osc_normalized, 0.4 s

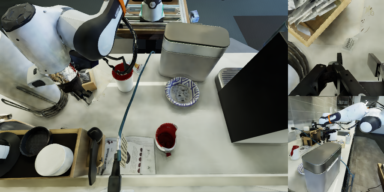R 758 -261 59, 5 -2 -100, 36 93 0, 49. Camera 982 5 557, -46 -3 -89, -6 100 0

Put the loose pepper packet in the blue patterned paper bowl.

[0.006, -0.020, -0.099, 0.000, 0.000, 0.000, -0.13]
